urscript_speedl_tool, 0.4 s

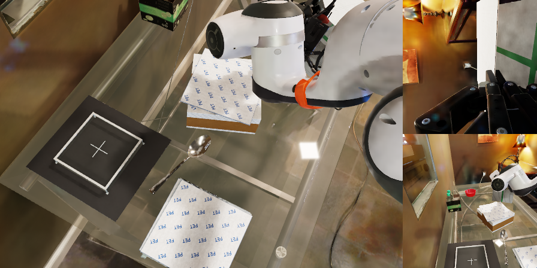R 326 595 636, 79 28 54, -22 96 -16, 4. Camera 801, 5 89 45, 100 -6 0

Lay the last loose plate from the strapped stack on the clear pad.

speedl(in_tool([-0.005, -0.001, -0.073, 0.00, 0.00, 0.00]), a=5)
rq_move(255)
